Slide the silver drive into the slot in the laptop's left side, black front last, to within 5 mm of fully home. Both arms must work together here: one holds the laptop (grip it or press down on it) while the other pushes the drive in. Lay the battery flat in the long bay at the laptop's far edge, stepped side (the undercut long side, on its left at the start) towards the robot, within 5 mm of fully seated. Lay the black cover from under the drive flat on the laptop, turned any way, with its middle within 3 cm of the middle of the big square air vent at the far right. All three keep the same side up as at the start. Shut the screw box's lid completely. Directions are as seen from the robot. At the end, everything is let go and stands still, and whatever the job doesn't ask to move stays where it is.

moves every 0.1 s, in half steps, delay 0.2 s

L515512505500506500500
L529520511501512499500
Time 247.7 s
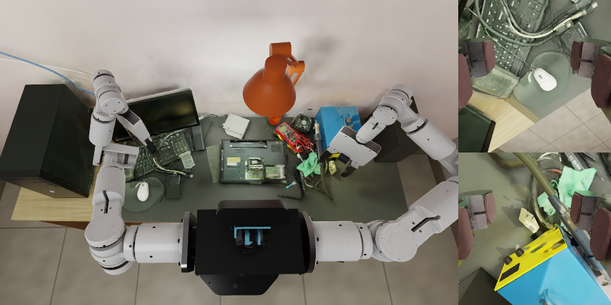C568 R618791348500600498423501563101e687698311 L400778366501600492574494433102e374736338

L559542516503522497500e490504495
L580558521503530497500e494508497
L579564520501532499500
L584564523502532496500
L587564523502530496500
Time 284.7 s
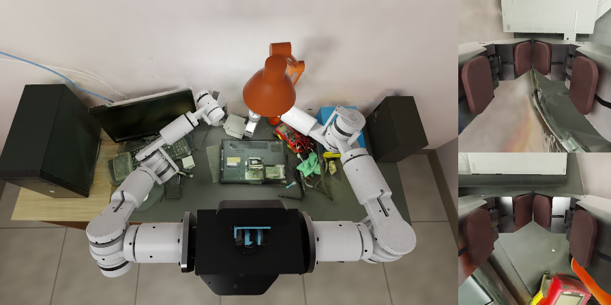C568 R528834420505595531541470586015e594717348 L486833437517593532464536414016e414746342

R493498501 L506500497e511508495
R494498503 L507500496
R494498503e492510497 L506500497
R496500501e494512497
R496502498
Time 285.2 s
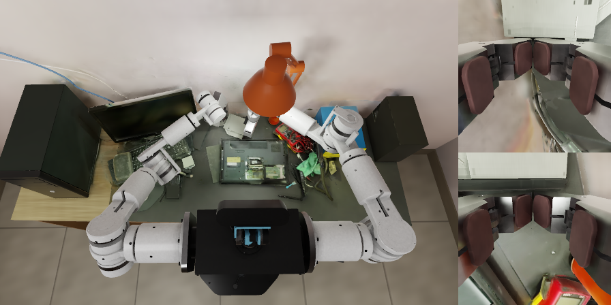C568 R527834421506595532540469586015e592717348 L487833437517593532463536414016e416747341

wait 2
L500498500
R497498500 L501498499
R496498501 L503498497
R494496503 L504496499
R494492500 L504492499
R497488500 L504488499
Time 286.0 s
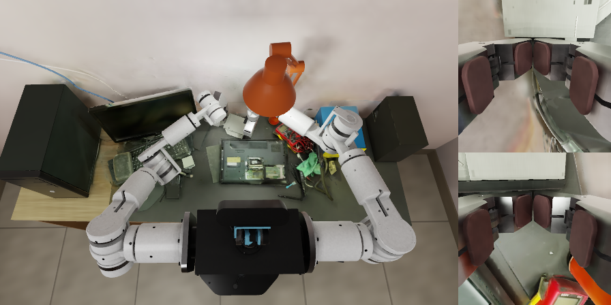C568 R527834421506595531540469586015e592718347 L487832437516593532463536414016e416747342

R497476500 L501476499
R497462500 L501462499
R497458500 L500458500
R499458501 L500458500
R497464494500504500500 L502462496500502500500
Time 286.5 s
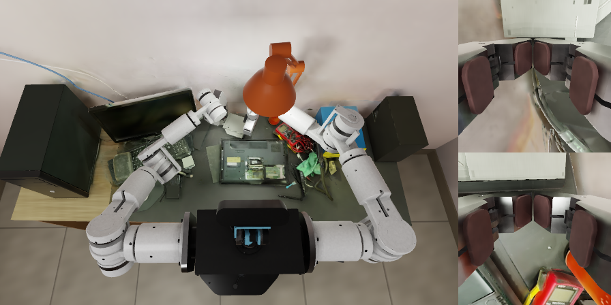C568 R527828420506595531540469586015e591716347 L487828435516594532463535414016e417745342

R495466486500506500500e497496500 L503466492500506500500
R491478464499510501500e500502500 L502476479500512500500
R485490446497516503500 L501486469501516499500
R487494439497518503500 L501492463500520497500
R484498433496520504500 L501500458499520499500
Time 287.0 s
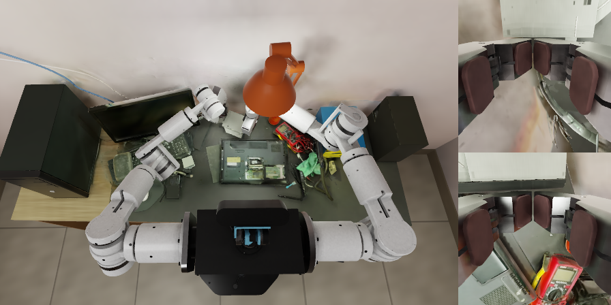C568 R526820415508595530546470583015e591713348 L487819432518593531458536417016e414743343

R483500431496520504500 L501500458500520500500
R481500433497520503500 L501500458500522500500
R481500433496518501500 L503502456500522500500
R480500431497518503500 L504502455500520500500
R478500433496520504500 L504500455499520499500
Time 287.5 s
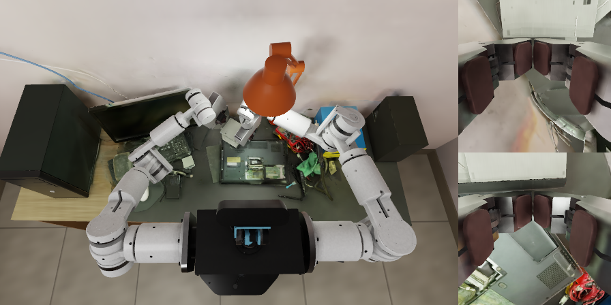C568 R522820397511596524563475573015e589714347 L488818421524593526442536427016e406747342

R478500433496520504500 L504500455499522499500
R478502433498520504500 L502502455500522500500e489522488
R478502433497520503500 L503502453500520500500e493524487
R479502437497518503500e482524492 L507502455499518499500
R479504443498516504500e488524493 L506502459500518500500
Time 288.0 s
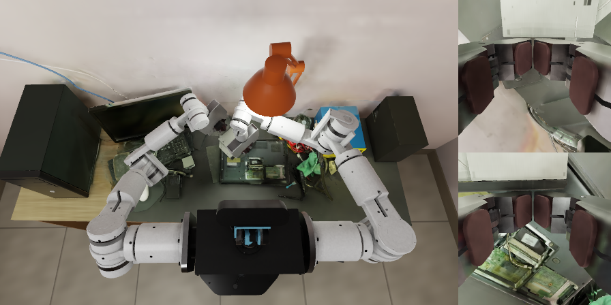C568 R517820377512598518577479560015e585717346 L489819409529593520428536440016e401752340

R483506458498512504500 L504504469500514500500
R490504474499508501500 L502504479500508500500
R492508483499506501500 L502508487500506500500
R495512489 L502512490
R497514494 L500514494e505518490
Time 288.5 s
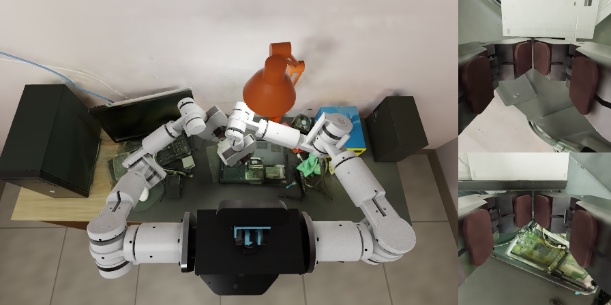C568 R514822366512598515584482551015e582720344 L490819401532593516421536450016e399754338

R499514499 L500516497e507518490
R500510500 L503512497
R499508501 L500508497
R499504501
hold
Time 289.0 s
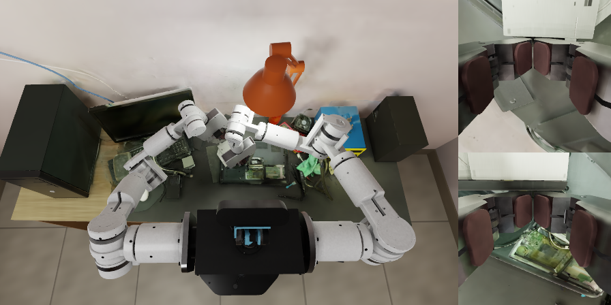C568 R513825364512598515585482550015e582722344 L490823400532593516421536450016e399757336

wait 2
R501500499 L498500504
R503500494 L497500506
R506496489 L494496511
R509494483 L491494517
R509480495500494500500 L488478508499496501500
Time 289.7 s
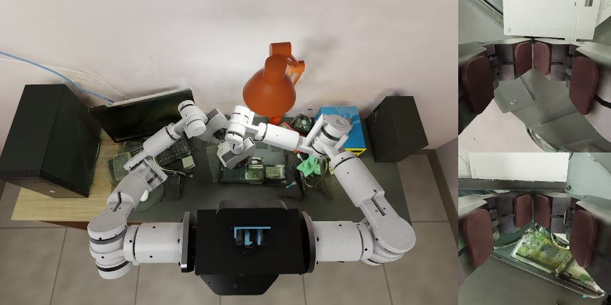C568 R513825364511598515585482550015e583723344 L490823400532593515421536451016e399757336

R507466504499488501500 L489462497499490501500
R513476520497468503500 L472474479497466506506
R520492533496446504500 L457494463494444511506
R521500540494442503500 L463500452491442511500
R521502543493442501500 L473500448490444510505
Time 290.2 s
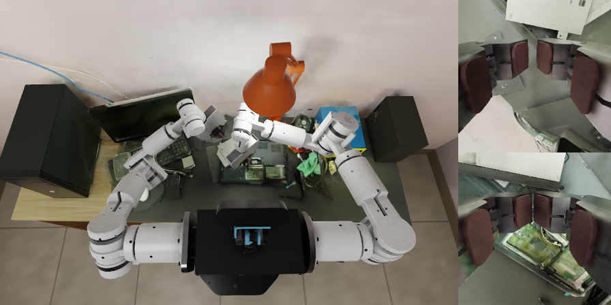C568 R515820364506599515573485567015e589720346 L484818399526595519432532434020e401756337

R517500542493442501500 L481500444488444508509e565522488
R513500543494444503500 L488500443488444508500e571520485
R507500543493442501500 L502500443487442504505
R503500541493442498500 L512498445486442500500
R497502541494442500500 L519500447485442498505
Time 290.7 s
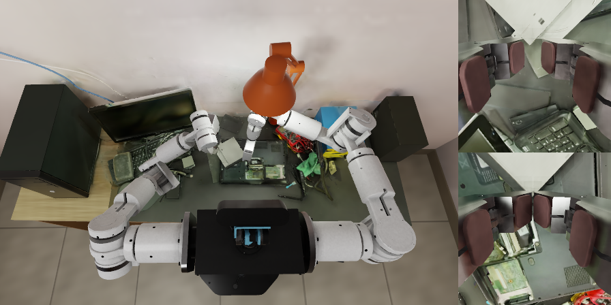C568 R519820375498600509522491597015e601719349 L477818384507598517478518404032e415761334

R496502539494442500500 L522500450485442498505e544496494
R492500538493444498500 L528500454487442495506e530492497
R486498535494444497500 L530498464489444494506
R486500524496458498500 L526498473490460495500
R490500515496474498500 L518500481493474496505e497492506
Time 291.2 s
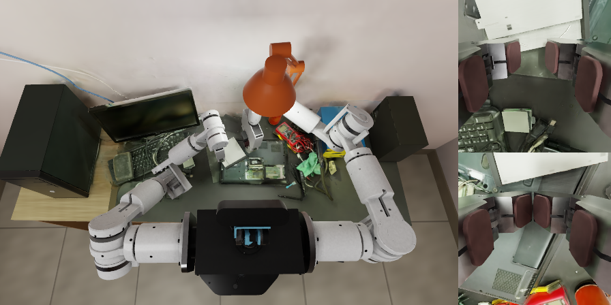C568 R519821386496600501465498594015e596716348 L482818371502600506535504407040e428761332

R494500508499488499500 L507500490497486497500e481490512
R496498501
hold
hold
hold
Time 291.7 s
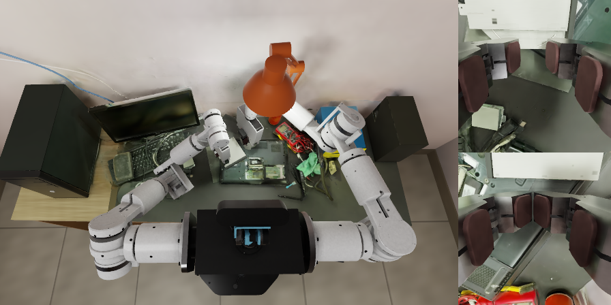C568 R517821389497600498449500586015e588713347 L485819367503600501552499414042e429761331

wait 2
R497506497503502500500 L501508501503502500500
R492514494506504500500 L500516503504504502500
R490518493 L500522503504504502500e472502505
R495522494503502500500 L501524501e466502507
R496518496 L499520501
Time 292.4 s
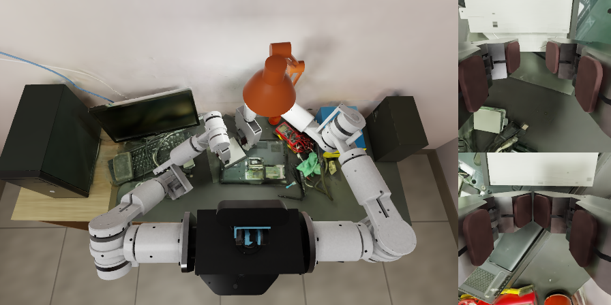C568 R515821388496600501450498587015e589714347 L485821368503600504550501413042e429762331

R500512497 L500512503
R499506499 L501506501
R496500498 L501500501
R494500497 L504498502e490490510
R494500497 L506498503e488488511
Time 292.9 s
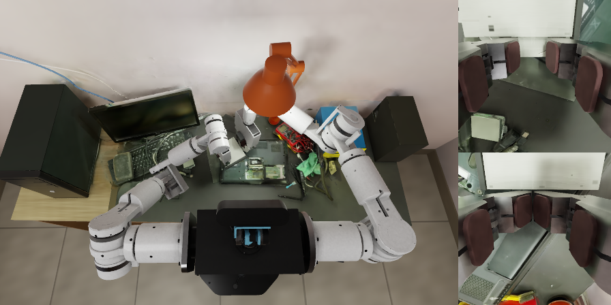C568 R514824388496600502451496587015e589716347 L486824368503600505549502413042e425762332

R494498497 L503498506
R494498497 L504498504
R496500496 L506498503
R496500496 L506498503
R496498498 L504498502
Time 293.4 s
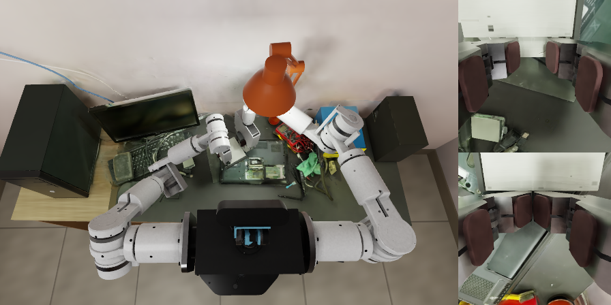C568 R514825388497600503451496587015e589716347 L486824369503600504549502413042e424760333

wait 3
L501498501
R497498497
R496496496 L503496503501502499500
R496494496 L504494502
R497484494500506500500 L501484504500506500500
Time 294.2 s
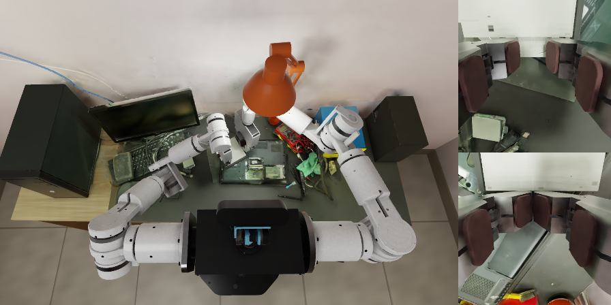C568 R515825388498600503452496588015e588716347 L486824369502600504549502413042e424759334

R499476490500512500500 L498474504500512500500e489474518
R495480480497524500500 L488480508501524499500e472474520
R491488473496534498500 L478488512501536499500
R486494467496538498500 L476494512500538500500
R483496464496540501500 L476496512500540500500
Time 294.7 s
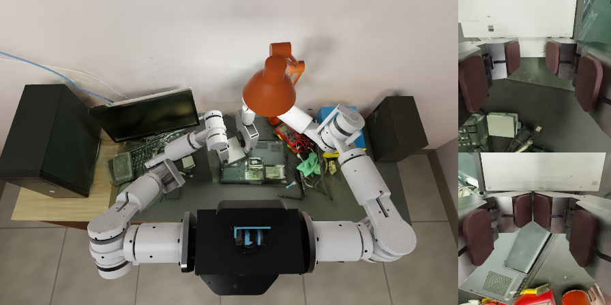C568 R515821385499600502466498594015e588715347 L484820370503600503535502406042e420756337

R480498464496540501500 L477496513501540499500
R479500465494538500500 L478498515501538499500
R476498465494538500500 L480500513500540500500
R474498464496540501500 L483498514500540500500
R470498465494540503500 L483498514500540500500e487498501
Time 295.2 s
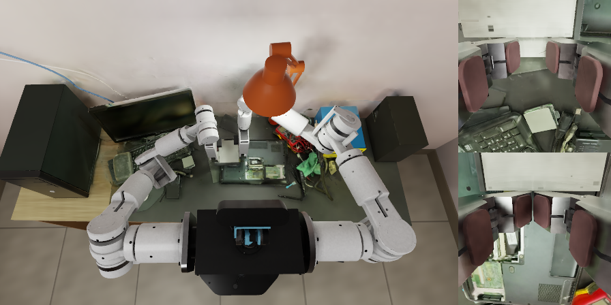C568 R511820375500600498504502600015e585716346 L477819373504600502497502400042e411752340

R469498466494538503500 L484498512501540499500e492500500
R466500466494538503500 L488500511501538499500
R464500468494540503500 L487500512500540500500
R460498472493540504500 L488498514500540500500
R457498472494538505500 L488498514500538500500e496496501
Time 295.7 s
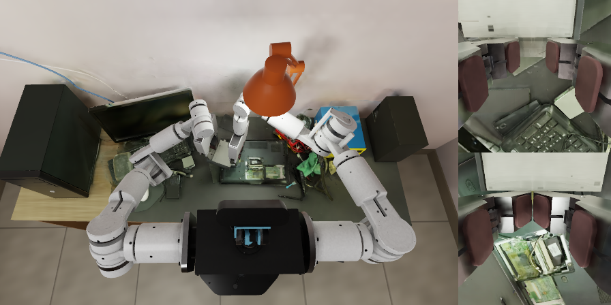C568 R504820366497600493543507590015e583718345 L472819377505600500458502409042e407749341

R457498474494538505500 L487500512500538500500e500500500
R454500477493538507500 L491500511499538499500
R451500480494538508500 L491500511499540499500
R448498480496538507500 L488500511501538499500
R448498483494538508500 L488500511501538499500e497498500
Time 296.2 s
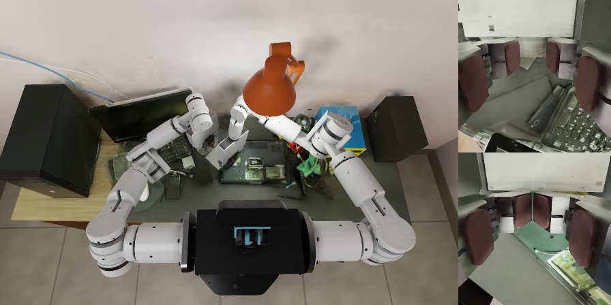C568 R492820358489599489574515566015e581722344 L468819381504600498426502433043e404746342

R445500485495538510500 L490500510500538500500e504498502
R445500488495536510500 L494502505499538499500
R447500490497536511500 L491502505500538500500
R445500494498536510500 L489502505500538500500
R446502495498536510500 L490504504500538500500
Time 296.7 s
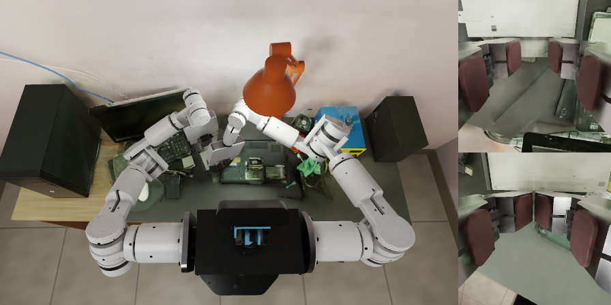C568 R478820353477597491592524532016e581727342 L465819384504600497406503466042e403744343

R451504497500534511500 L493506504500534500500e511508498
R456508500501530510500 L493508501499532501500e514514495
R470516500500520506500 L499516496497522500500
R480522499500512503500 L500522497500512500500
R490524501 L500526497500506500500
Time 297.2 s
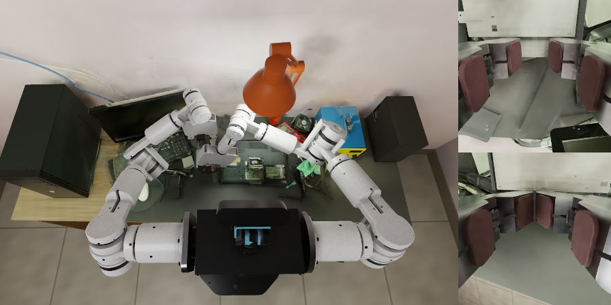C568 R464821352467594499594533500015e581733341 L463820386503600496400503499042e403744343

R497524500 L500526497
R500516503 L500518497e510524490
R500510503 L502512496e513524491
R499506501 L504506496
hold
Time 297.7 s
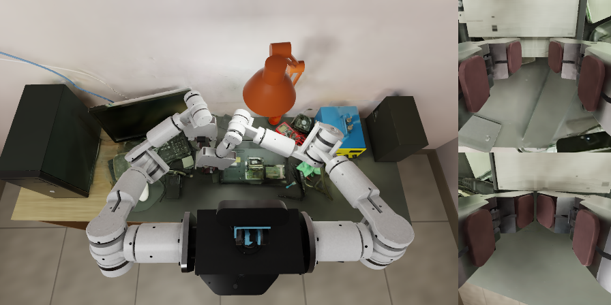C568 R462827352466594501594534496015e580736340 L463826386503600496400503503042e403747342

hold
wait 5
R504500502 L504502496
R507500502 L509504495
R510504505 L513506496500502500500
R513506505 L516506496
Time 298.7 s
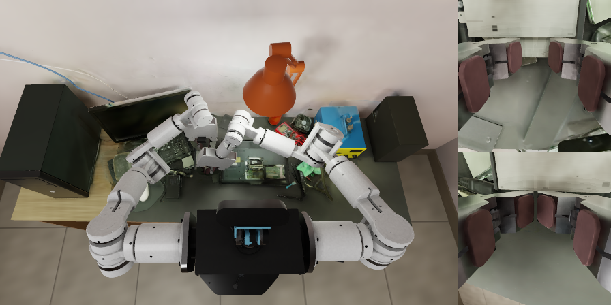C568 R463827351466594501594534495016e581737340 L463826385503600496400503504042e404748341

R511508503 L513508496
R508510503 L510510496e519514494
R507508502 L507508496e517514492
R506504503 L510506496
R504502504 L504504496
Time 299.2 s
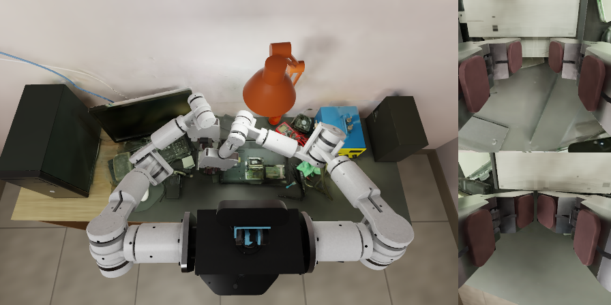C568 R465829351466594501594534496015e583738340 L466828385503600496400503505042e407750341

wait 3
R503500503 L503500497
R506498503 L506498497
R510498502 L510498499
R514500503 L514500498
R511500503 L511500498
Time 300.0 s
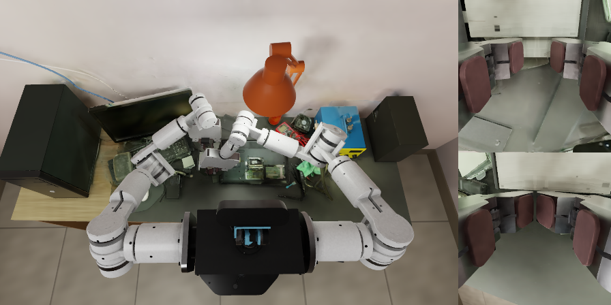C568 R466829351466594501594534496015e584738341 L468828385503600496400503505042e409750341

R507500504 L509500497
R504500504 L504500499
hold
hold
hold
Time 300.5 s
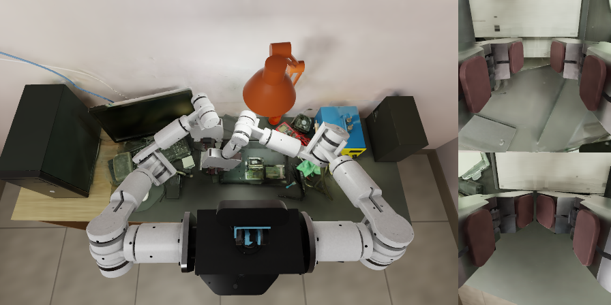C568 R468829351466594501594534496015e586738341 L470828385503600496400503505042e410749341

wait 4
R504500502 L506500497
R508500503502500496500 L510500496
R515500502500500492500 L516500496
R518500502502500490500 L521500499
R520500503502498490500 L523500498
R518500502500498489500 L523500498
R515500502500498492500 L517500498
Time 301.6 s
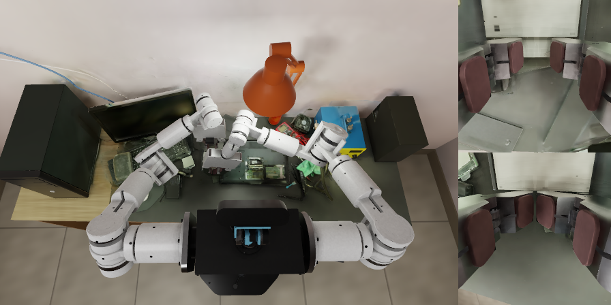C568 R472829351472596501596528495015e584736341 L474828385503600496400503504042e413749341

R510498502502498496500 L511500498
R506500503 L507500499
hold
hold
hold
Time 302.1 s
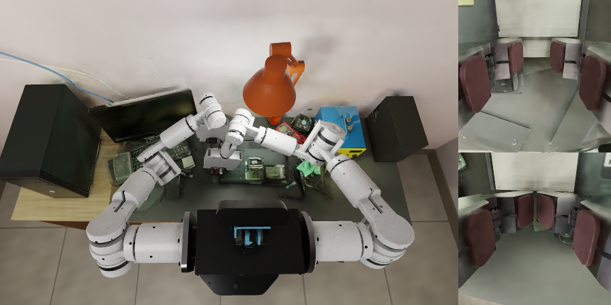C568 R475829351477597501597523495015e581734341 L477827385503600496400503504042e416748341

R499500499 L501500501
R500500494 L501500504
R499498487 L500500511
R499496482 L501498518
R499478487 L501482513
R499460496 L500468506
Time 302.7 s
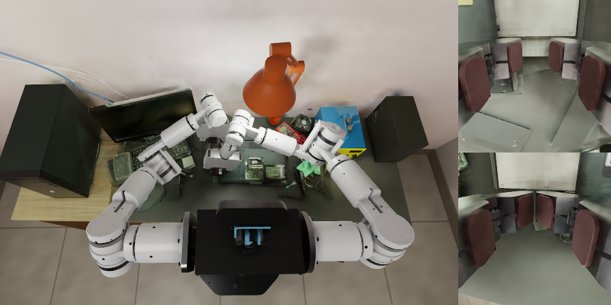C568 R475829351477597502597523496015e582734341 L477828386503600495400503505042e416747342

R511460500 L492472497500480500500
R527466502 L483480488499462499500
R549484503 L474492481497450497500
R565498502 L467502476497438500500e461532487
R573504502501500501500 L465506475497434500500e459534486
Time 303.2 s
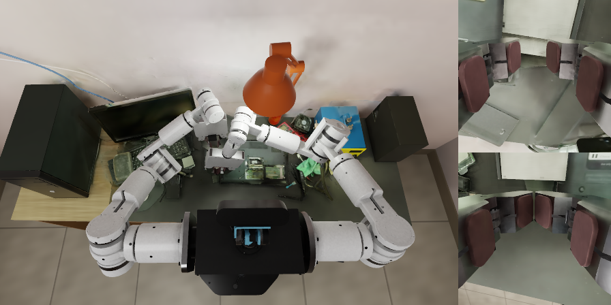C568 R479820349477597502597523496016e585731343 L475822385505600495401504484042e415746342

R573504502 L464506476497434500500
R573508502 L467508473496436498500
R571510502503500500500 L467506473497436497500
R548516502 L465506475497434497500
R525522501 L467508473496434498500
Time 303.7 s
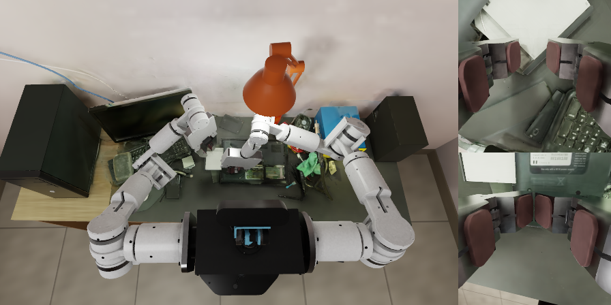C568 R497820350476597504597525497016e603734347 L466823379508600496431503428042e408757337

R513522499 L468508472496434498500
R510518499 L470506474499436499500e491542467
R507512499 L477520481499452499500e488536470
R504510499 L481532485497466500500
R501504501 L490536490497482500500
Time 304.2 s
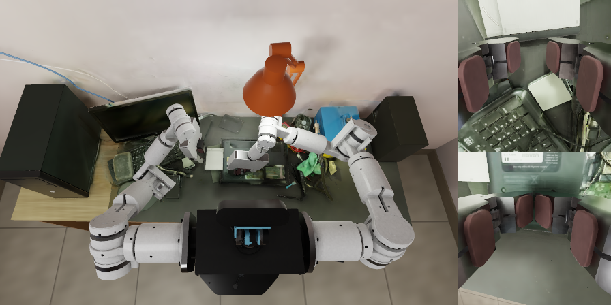C568 R503825350476597504597524497016e610736346 L457824373511599500486501401042e406769328

L499534496
L499524499
L499518499
L500510500
L500502500
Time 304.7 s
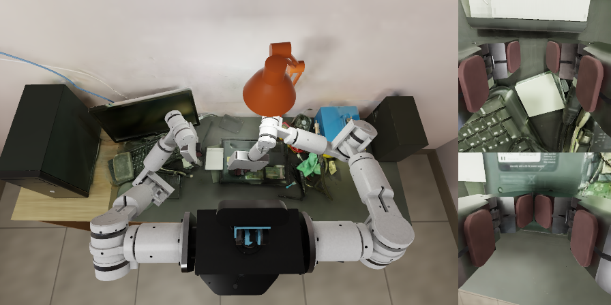C568 R504826350476597504597524497016e611737346 L455832371511599500498500400042e404774323

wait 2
R500502500
R499504499
R500504500
R500504500
R500504500
R500504500
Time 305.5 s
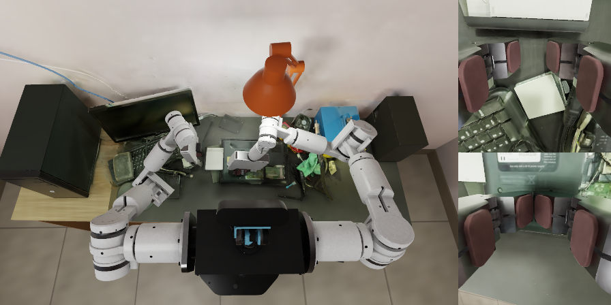C568 R504826350476597504597524497016e611737346 L455833371511599500498500400042e404775323

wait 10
L507500499
L514498498
L518496499
L518496502
L517496501
